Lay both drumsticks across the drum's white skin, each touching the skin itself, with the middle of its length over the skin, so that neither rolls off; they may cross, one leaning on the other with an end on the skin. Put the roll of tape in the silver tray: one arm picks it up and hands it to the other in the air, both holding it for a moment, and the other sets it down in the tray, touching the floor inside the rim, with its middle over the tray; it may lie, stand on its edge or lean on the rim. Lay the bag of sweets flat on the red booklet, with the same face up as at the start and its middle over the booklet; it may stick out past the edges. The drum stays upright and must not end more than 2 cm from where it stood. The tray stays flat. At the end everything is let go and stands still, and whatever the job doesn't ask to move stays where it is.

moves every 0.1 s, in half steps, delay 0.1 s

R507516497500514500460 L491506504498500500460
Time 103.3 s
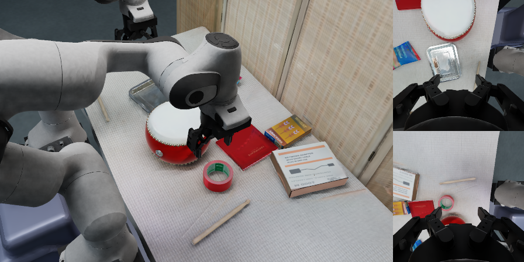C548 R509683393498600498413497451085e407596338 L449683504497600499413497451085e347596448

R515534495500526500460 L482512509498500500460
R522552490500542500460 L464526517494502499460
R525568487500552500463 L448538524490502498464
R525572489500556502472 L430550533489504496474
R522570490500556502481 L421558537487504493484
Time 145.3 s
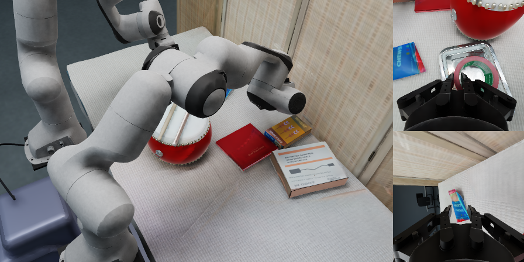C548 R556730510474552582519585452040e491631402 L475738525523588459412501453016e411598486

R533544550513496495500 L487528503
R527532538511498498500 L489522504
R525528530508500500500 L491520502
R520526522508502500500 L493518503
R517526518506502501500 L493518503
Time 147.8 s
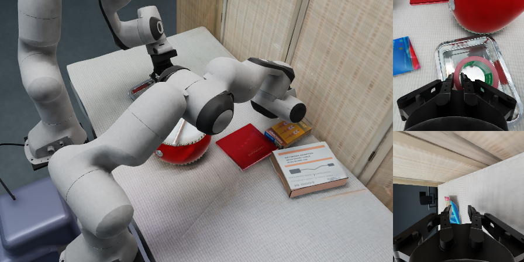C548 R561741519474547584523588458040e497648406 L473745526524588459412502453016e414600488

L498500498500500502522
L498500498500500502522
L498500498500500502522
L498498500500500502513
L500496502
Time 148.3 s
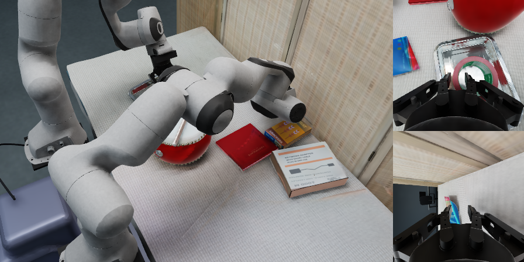C548 R561741519474547584523588458040e497648406 L473745525523588459412501453036e414600488

L501496504
R499498496 L498484510
R499498496 L495472515
R499498496 L490442527
R499498496 L487414536
R499498496 L492374537500496502462
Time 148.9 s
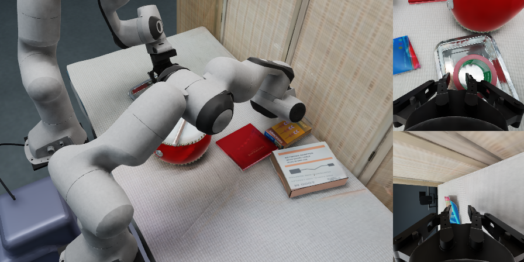C548 R560741519474547584523588458040e497648406 L472743527522589461411502454038e412599487

L499344535502494502462
L509326526503492505465
L517318518503490505475
L534332521505488507485
L551348531504488509495
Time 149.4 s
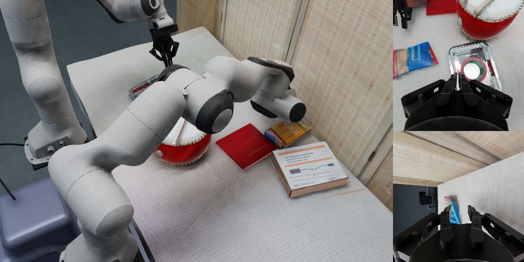C548 R560741518474547584523588458040e497648406 L474718535522591466413503451003e399592482

L561410539504490511500
L568468545503492513500
L572514547503494513500
L554534538501496515499
L555550540501496515499
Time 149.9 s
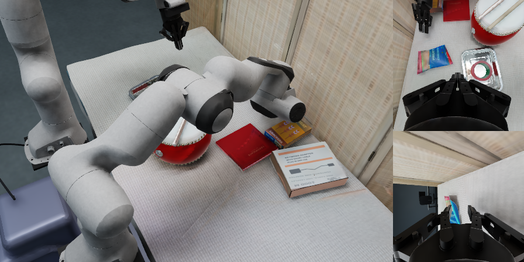C548 R560741518474547584523588458040e497647406 L485703542523593472416505446001e398592481

L559556543502494513499
L566562548504492509499
L559552541503492507499
L561556543505492507499
L565558544505492505499
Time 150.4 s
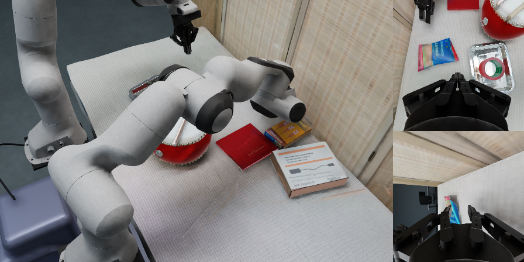C548 R560741518474547584523588458040e497647406 L494713548518595475416501445001e411598486

L570562549505490505499
L561552541503492505499
L563556543503492505499
L566558548505490505499
L571562553505490505499
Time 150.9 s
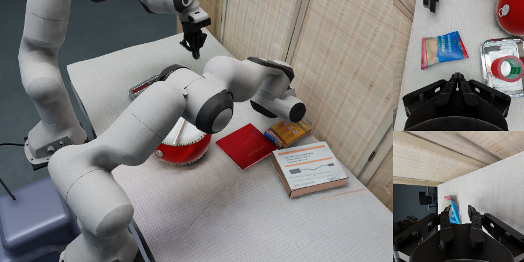C548 R560741518474547584523588458040e497647406 L503723554516596479418501443001e422606490

L560554545504492503499
L562558545504492503499
L564562548504492503499
L569566551504490503499
L559554543504492503499
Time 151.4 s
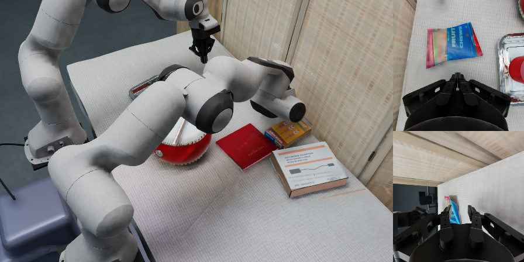C548 R560741518474547584523588458040e497647406 L512734561514598483419501441001e431616495

L557562538502492502499
L555570532502494500499
L548568524
L537564518
L536542505
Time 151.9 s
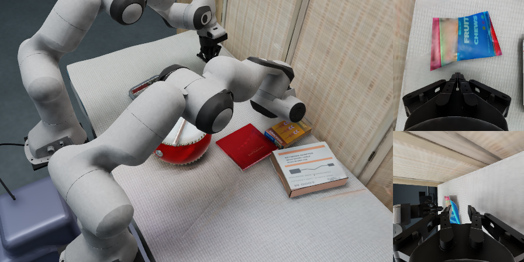C548 R560741518474547584523588458040e497647406 L519745565512598485420501440001e438626498

L537520497
L547504489
L552496484
L555496479
L554498476
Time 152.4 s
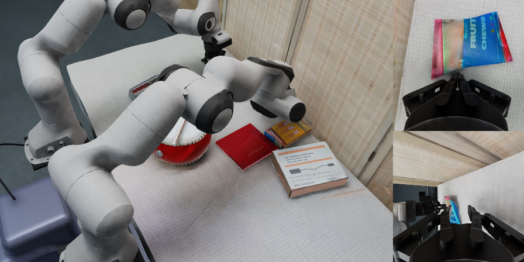C548 R560741518474547584523588458040e497647406 L525749562513598485420502439001e441631499

L553502472
L551502472
L546502473
L544502474
L532502484
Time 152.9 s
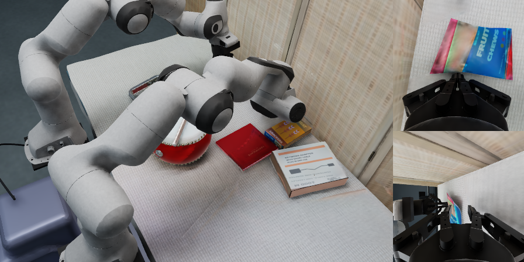C548 R560741518474547584523588458040e497647406 L533749556515598485421502439001e443633497

L520502494
L503492513
L492480529
L476454548495502503499
L460432563490506500499
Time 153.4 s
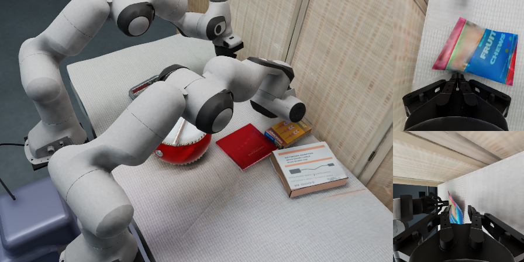C548 R560741518474547584523588458040e497647406 L536748556515598485421503438001e444634497

L449408571483514494540
L440390573476522489540
L444386564473526484540
L450388555471526482540
L466408538475522485540
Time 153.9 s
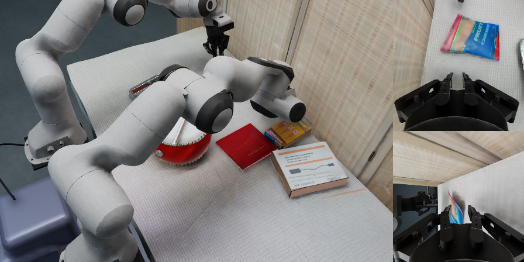C548 R560741518474547584523588458040e497647406 L526734570517595475417501445027e437631505

L477430522480518488540
L493456505486512491540
L504476493491508494535
L509488486493506496525
L507492485494506499516
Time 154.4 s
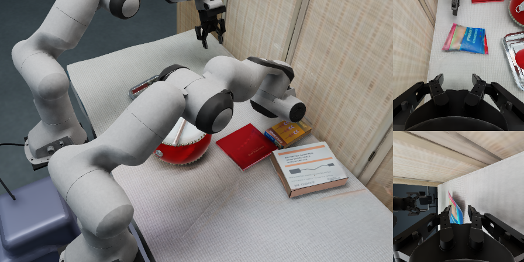C548 R560741518474547584523588458040e497647406 L522724576521592466413501451073e432630512

L504492489494506499507
L501494494494504499500
L503494496
L502498500
hold
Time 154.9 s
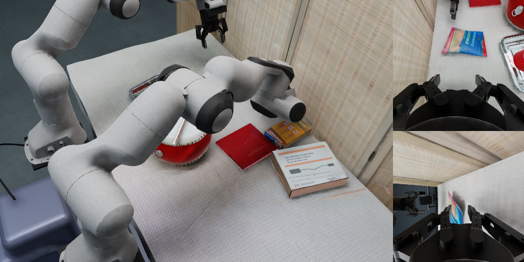C548 R560741518474547584523588458040e497648406 L522723574520591464412501452085e432631512

hold
hold
hold
hold
hold
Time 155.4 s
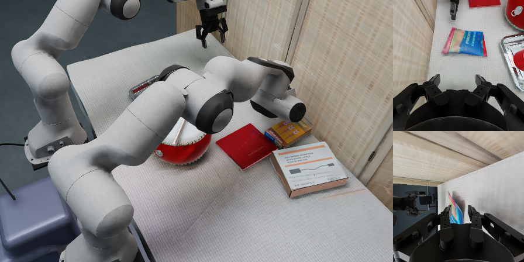C548 R560741519474547584523588458040e496648407 L522723575520591463412501453085e433631512

R496506518
R491510533500502500500
R485516552500504500500
R482520566498508502500
R483520574498508502500
R486518577498508502500
R486512567498508502500
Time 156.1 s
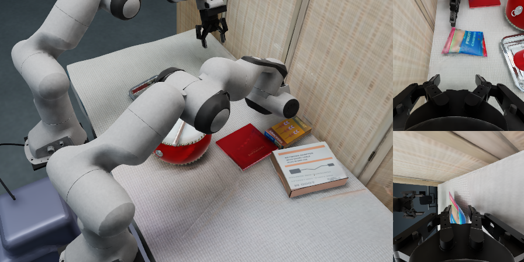C548 R556743527474547584524588459040e495652410 L522723575520591463412501453085e433631512

R487510554498508502500
R488506536498508502500
R489504524498508502500
R495500513498508502500
R503500507497508504500
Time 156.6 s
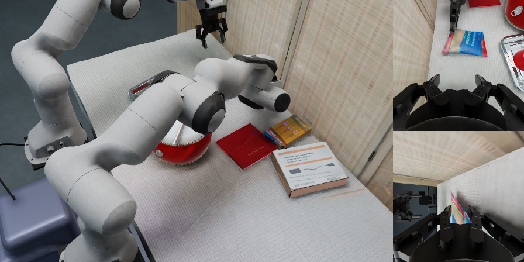C548 R552745535474547584524588458040e492657414 L523723574520591463412501453085e433631512

R505500503497508504500
R505500503497506504500
R505498503498506502460
R505496503498506502460
R504494503500506502463
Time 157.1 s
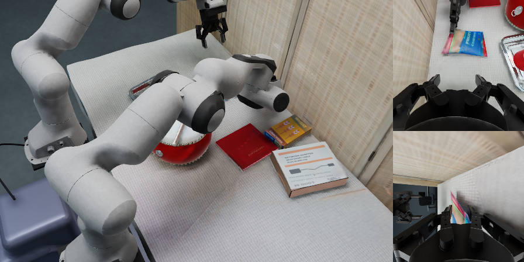C548 R552745536475547585523588458033e492657414 L523723574520591463412501453085e433631512

R502492502500504502472
R502492500500502502481
R502492498500502502490
R502496488496502501495
R502488488496502501495
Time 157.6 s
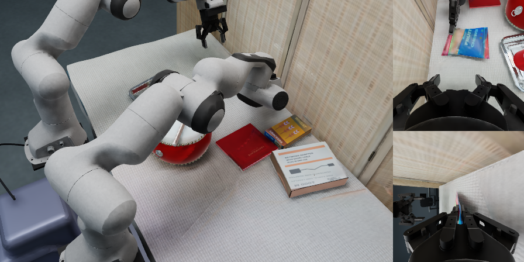C548 R552743537476546586522588459006e492657414 L523723574520591463412501453085e433631512

R501466486496500499495
R501444484
R501412467
R500388449
R498392438
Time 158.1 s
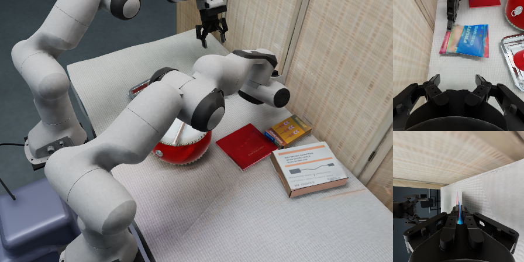C548 R554737537478546586522588459006e492653413 L523723574520591463412501453085e433631512

R493406433493498503495
R485438444493496503495
R476468456495494505495
R472486468495494505495
R474494476495494503495
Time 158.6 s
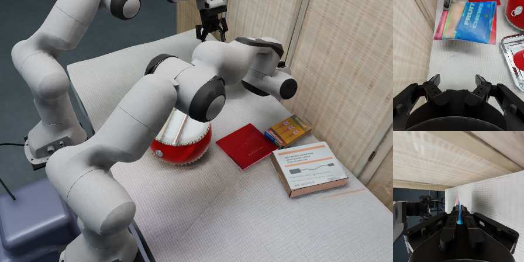C548 R556724531480546586522588458005e491641409 L523723574520591463412501453085e433631512

R477494481495494503495
R481490484498494502495
R485486485
R490488488
R496492491
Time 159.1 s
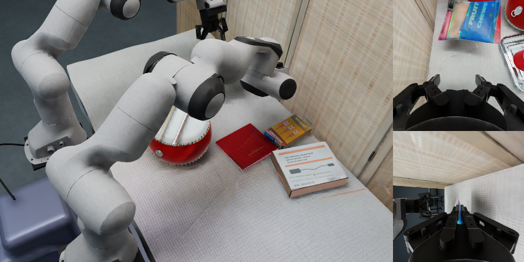C548 R554724529477547585522588457005e490638408 L522723574520591463412501453085e432631512

R499498496
hold
R502506502
R501504504
R503502505
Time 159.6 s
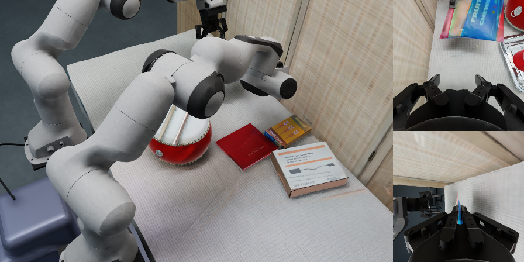C548 R553723528476548585521588457005e490636407 L522723574520591463412501453085e432631512

R503502505
R503502505
R503502505
R503502505
R503502505
R507500485500506500495
R511496466500510500495
R515492438500520500495
R518484414500528500495
R512478402500530498495
R506472393500532498495
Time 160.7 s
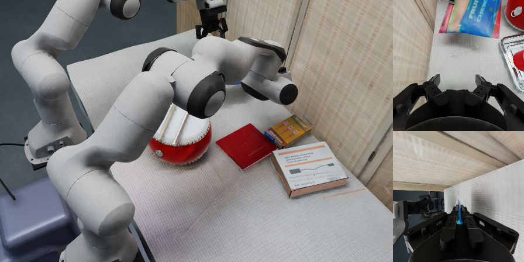C548 R557724522483547586517588455005e490633405 L522723574520591463412501453085e432631512

R501472388500536498495
R497474387498536498495
R495476385498538498495
R493476382496538497495
R494478389496536497495
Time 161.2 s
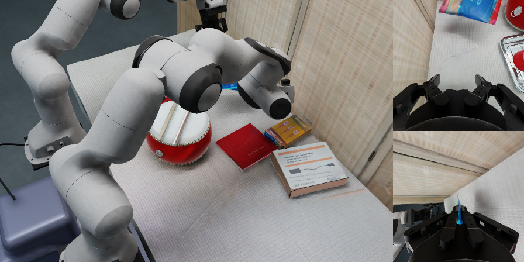C548 R562721505502546589507588454005e487621397 L522723574520591463412501453085e432631512

R494478389496538499495
R495478387496540499495
R495480393496536499495
R492484390496536499495
R493486386496538497495
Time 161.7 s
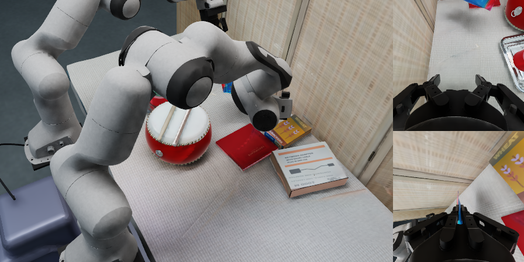C548 R564718489521546586496588453005e482611390 L522723574520591463412501453085e432631512

R492488390496538497495
R487494385496538499495
R483498382496536499495
R481502382496536499495
R473510382494536499495
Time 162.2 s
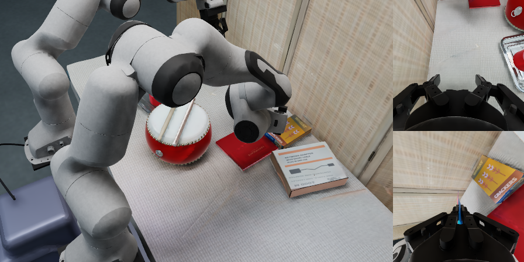C548 R566717472540546579486589456005e477605385 L522723574520591463412501453085e432631512

R464516385494534499495
R458522385496534499495
R448528393496528499495
R443534401498522500495
R438538406498518500495
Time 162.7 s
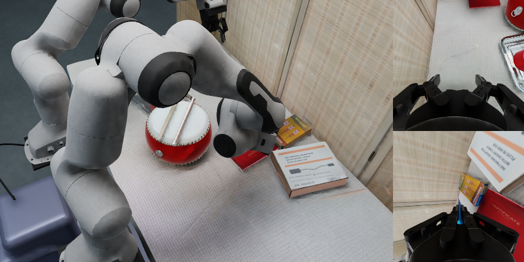C548 R563722454555547569477588458005e473601381 L522723574521591463412501453085e432631512

R437542410498512498495
R436544411498508498495
R444538423498506498495
R452540435
R462540445
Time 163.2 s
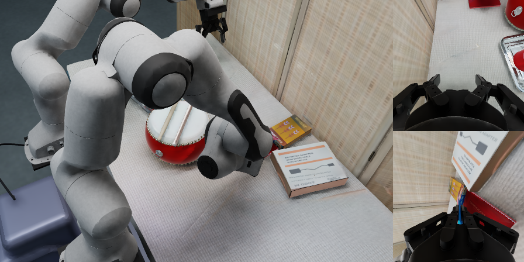C548 R554731440558547566475588460005e472600379 L522723574521591463412501453085e432631512

R474540460
R482542470
R490536478496504499514
R493532482
R495526485496504499512
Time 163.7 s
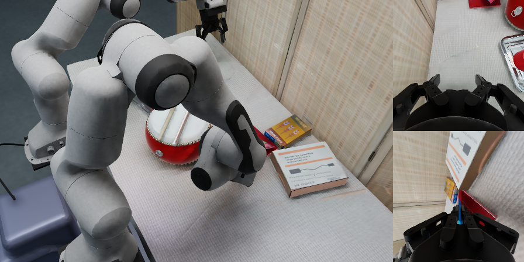C548 R551737436558547567475588460010e474601379 L522723574521591463412501453085e432631512

R497522485496504497500
R499522484495504497508
R499524484494504499509
R497526483494504499517
R499526485496504499509
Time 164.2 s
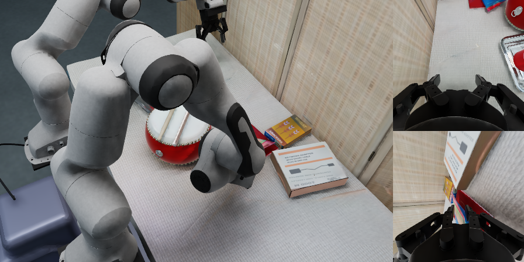C548 R550739436558546567475588460028e475602380 L522723574521591463412501453085e432631512

R501522486496504499508
R501520486494504499500
R491510474494504499500
R481502463494504499500
R462488445494504499500
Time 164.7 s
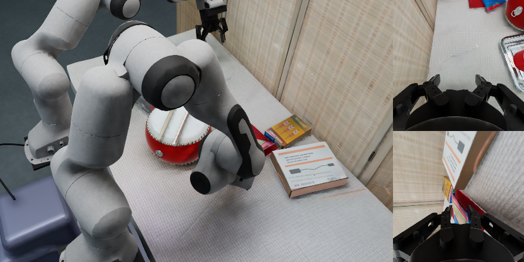C548 R550740436558547567475588460036e476602380 L522723574521591463412501453085e432631512

R443472429496504499500
R443464431
R442426433
R445394440
R450370447496500497540
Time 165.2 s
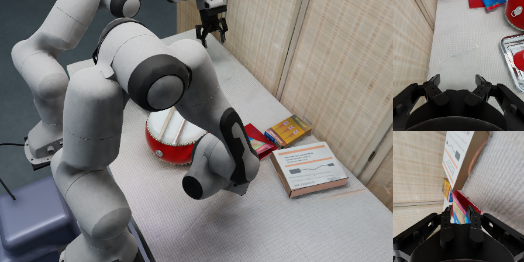C548 R545736428559547565474588460036e470598375 L522723574521591463412501453085e432631512

R451356451498502500540
R454374458500502500540
R457398463500502502538
R459442469499502504529
R464476474499502506521
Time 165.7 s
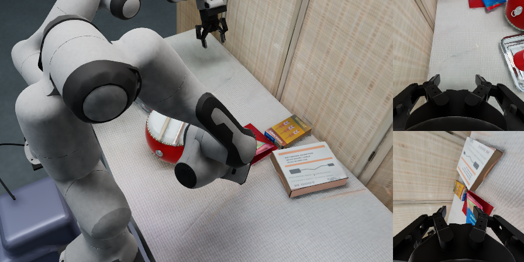C548 R542714424561545565477589460069e451589361 L522723574520591463412501453085e432631512

R469500479497500505512
R473512484496500507500
R477514485496500507500
R478514485496502507500
R480510488
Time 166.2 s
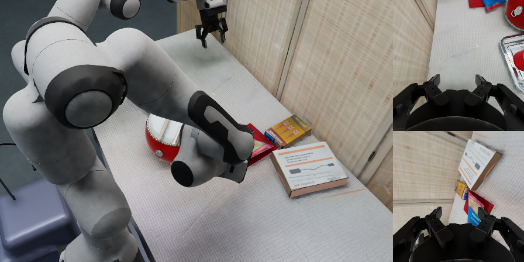C548 R540712422560546565476588460085e446588357 L522723574520591463412501453085e432631512

R486504491
R493498496
R496496499
R500496502
hold
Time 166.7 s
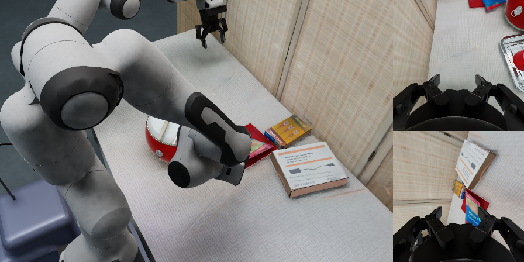C548 R538712421560548564474588459085e445588357 L522723574520591463412501453085e432631512

hold
hold
hold
hold
hold
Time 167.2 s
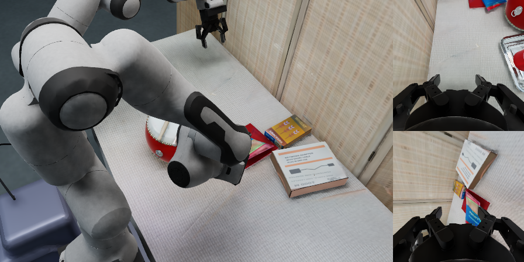C548 R538712421560547565475588459085e444588356 L522723574520591463412501453085e432631512

hold
hold
hold
hold
hold
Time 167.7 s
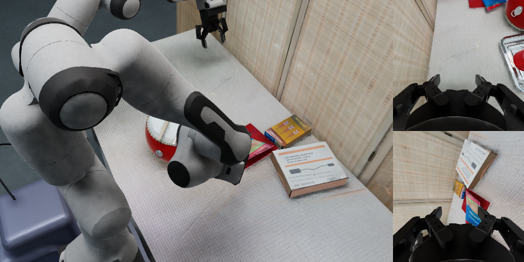C548 R538712421560547565475588459085e444588356 L522723574520591463412501453085e432631512

hold
hold
hold
hold
hold
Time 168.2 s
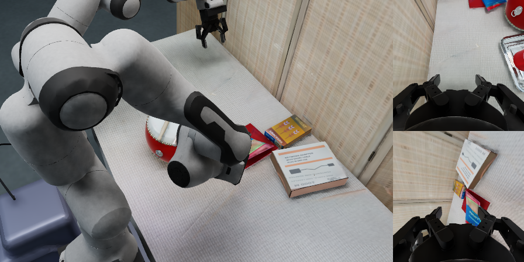C548 R538712421560547565475588459085e444588356 L522723574520591463412501453085e432631512

done
